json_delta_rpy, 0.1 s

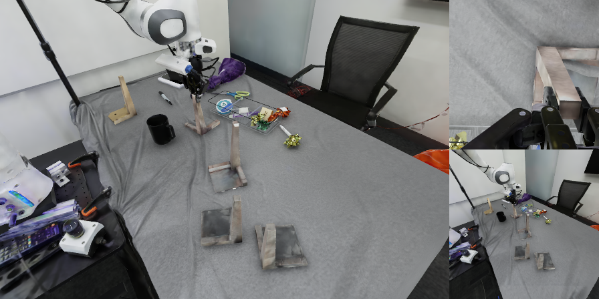R 609 -10 174, -1 1 -100, -22 98 1, 19. Camera 263 -713 611, 40 62 -68, 81 -59 -6

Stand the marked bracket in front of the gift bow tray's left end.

{"arm": {"rotation": {"roll": 0.1, "pitch": 0.0, "yaw": -0.1}, "grip": 0.00}}
